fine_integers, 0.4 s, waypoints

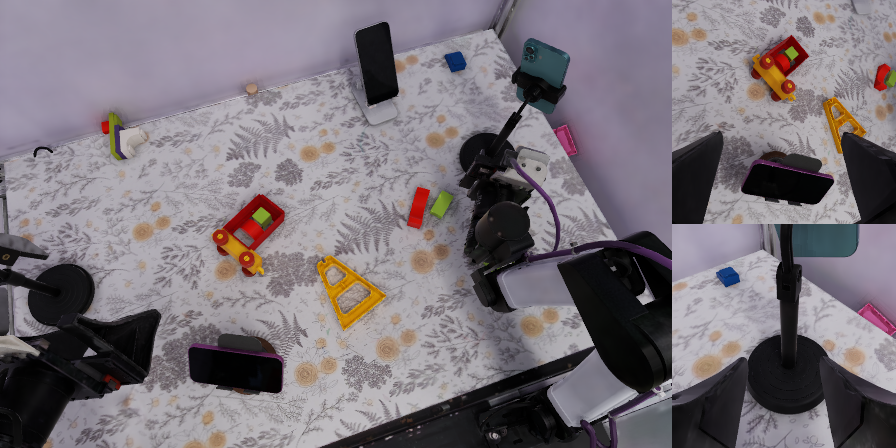R 412 -385 118, 81 -59 1, -59 -81 -2, 56. L 289 218 277, 82 -38 -43, -20 -89 40, 88. Camera 149 -6 782, 33 -10 -94, -30 -95 0
41222,-38504,11810,18519,-6175,18803,5617,28923,21802,27706,23272,326,13153,8826

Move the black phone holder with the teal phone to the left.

42237,-39469,11438,18595,-6240,18445,5614,28923,21800,27710,23271,324,13154,8826
